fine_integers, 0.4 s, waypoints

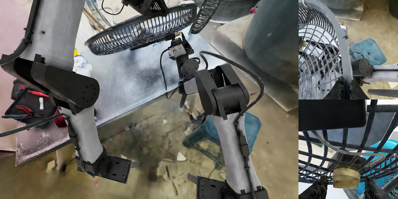R 589 14 138, 87 31 39, 11 -88 47, 42. L 447 58 332, 32 -70 -64, -79 -57 23, 8. Camera 57 -2 557, 42 18 -89, 20 -97 -10
58876,1397,13842,15025,7000,24833,4151,44698,5776,33220,22200,-9845,8516,816

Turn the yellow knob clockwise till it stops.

59177,1573,14177,14806,7010,24908,2509,45306,5634,33710,22046,-9966,8985,0
